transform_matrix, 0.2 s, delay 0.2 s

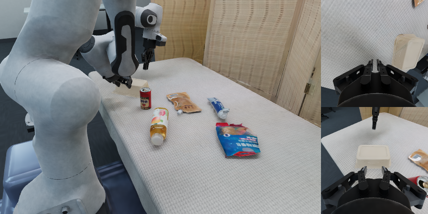R 281 283 76, 47 47 -75, 72 -70 1, 50. L 469 479 77, -24 -7 -97, -69 -69 22, 13. Camera 40 -707 526, 35 79 -50, 91 -40 0
right matrix: 0.519 0.716 0.468 0.281 0.544 -0.698 0.465 0.283 0.659 0.013 -0.752 0.076; gripper: 0.050
left matrix: 0.686 -0.688 -0.237 0.469 -0.718 -0.692 -0.071 0.479 -0.115 0.219 -0.969 0.077; gripper: 0.013

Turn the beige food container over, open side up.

right matrix: 0.507 0.718 0.478 0.299 0.521 -0.697 0.494 0.308 0.687 -0.001 -0.726 0.038
left matrix: 0.693 -0.682 -0.231 0.466 -0.711 -0.700 -0.066 0.477 -0.116 0.210 -0.971 0.037; gripper: 0.014
